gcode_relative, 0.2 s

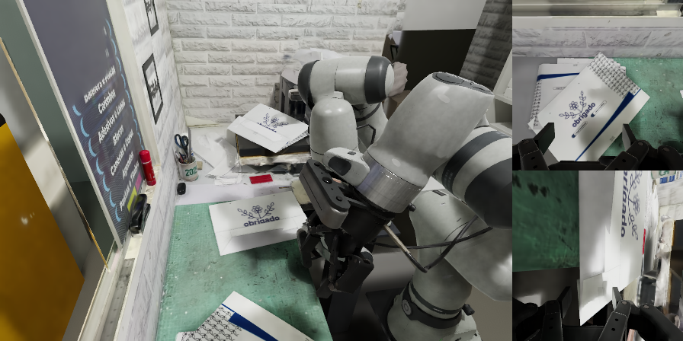R 176 -186 7, 14 -86 -49, 8 -48 87, 58. L 342 274 392, 45 0 -89, -1 -100 -1, 88. Camera 482 582 810, -12 -83 -55, -99 14 0

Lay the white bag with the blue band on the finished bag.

T1 G91 G1 X0.1 Y-1.0 Z-0.3 A-0.3 B0.2 C-0.1 S17.2
